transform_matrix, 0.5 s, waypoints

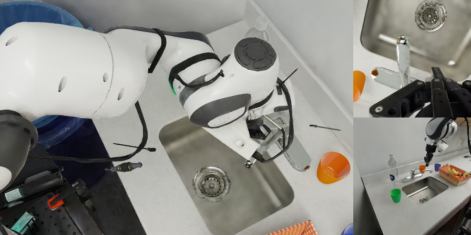R 597 -104 207, 13 2 -99, -20 98 -1, 0. Camera 204 -349 1041, 30 39 -87, 79 -61 0
matrix: -0.972 -0.196 0.134 0.597 -0.195 0.981 0.021 -0.104 -0.135 -0.006 -0.991 0.207; gripper: 0.000

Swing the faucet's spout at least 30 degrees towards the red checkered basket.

matrix: -0.968 -0.201 0.147 0.604 -0.199 0.980 0.028 -0.105 -0.150 -0.002 -0.989 0.176
